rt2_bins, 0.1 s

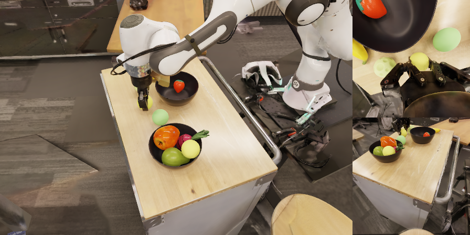R 694 -108 31, -3 -3 -100, 38 92 -4, 50. Camera 843 557 728, -25 -60 -76, -92 38 0

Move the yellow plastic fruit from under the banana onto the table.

0 128 128 128 128 128 128 226
